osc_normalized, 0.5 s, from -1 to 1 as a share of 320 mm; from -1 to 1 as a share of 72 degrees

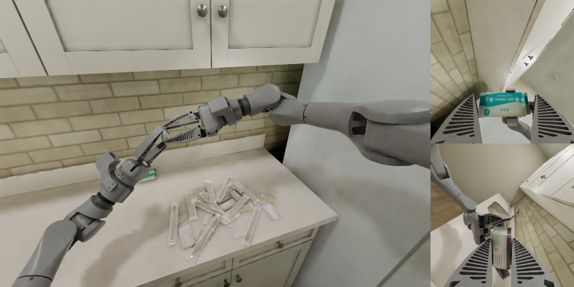R 537 176 401, -20 94 -28, 62 34 70, 38. L 547 190 393, 54 -64 55, -74 -6 67, 115. Base. Camera 52 22 651, 86 1 -50, 1 -100 -1

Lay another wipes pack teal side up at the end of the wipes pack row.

[0.000, 0.000, 0.000, 0.000, 0.000, 0.000, 0.45, 0.007, -0.005, -0.006, -0.002, 0.002, -0.002, -0.85, 0.000, 0.000, 0.000]
